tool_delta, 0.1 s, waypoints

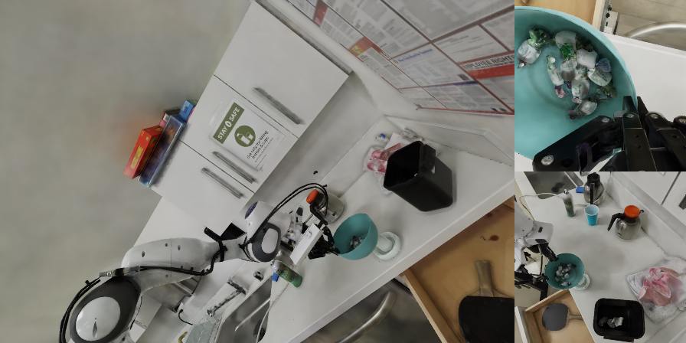R -130 437 697, 13 98 13, -99 12 9, 4. Camera 597, -9 7 99, 59 81 0

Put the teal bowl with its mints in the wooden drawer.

R516489498502496500496
